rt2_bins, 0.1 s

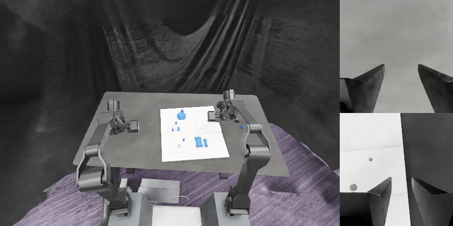R 450 -270 86, 34 -1 -94, -2 -100 0, 29. L 359 296 119, 33 4 -94, 12 -99 0, 50. Camera -90 22 844, 62 2 -78, 0 -100 -2

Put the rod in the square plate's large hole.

0 127 98 126 127 127 111 168 128 128 128 128 128 128 106
